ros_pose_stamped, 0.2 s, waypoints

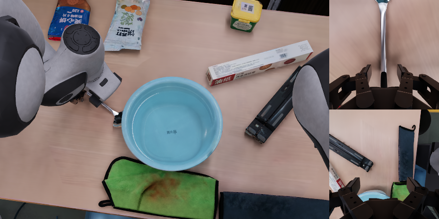R 325 -248 302, -3 -1 -100, -100 -3 3, 85. L 448 279 26, 11 21 -97, -87 49 0, 47. Camera 60 -1 888, 39 6 -92, 15 -99 0
right_pose: {position: {x: 0.3250, y: -0.2484, z: 0.3023}, orientation: {x: 0.719, y: -0.695, z: -0.007, w: 0.015}}
right_gripper: {position: 0.0849}
left_pose: {position: {x: 0.4481, y: 0.2787, z: 0.0257}, orientation: {x: -0.500, y: 0.858, z: 0.061, w: 0.102}}
left_gripper: {position: 0.0471}

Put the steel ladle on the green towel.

left_pose: {position: {x: 0.4474, y: 0.2763, z: 0.0242}, orientation: {x: -0.501, y: 0.857, z: 0.059, w: 0.104}}
